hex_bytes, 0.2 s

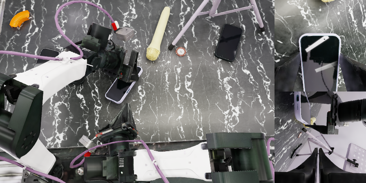R -44 683 174, -17 33 93, -39 -89 25, 2. L -40 752 317, 60 76 25, 75 -44 -49, 75. Camera 798, -1 95 32, 100 1 0

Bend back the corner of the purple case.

81F7F885C7FC8037F7F857EC7EC81F7F98017F69DA
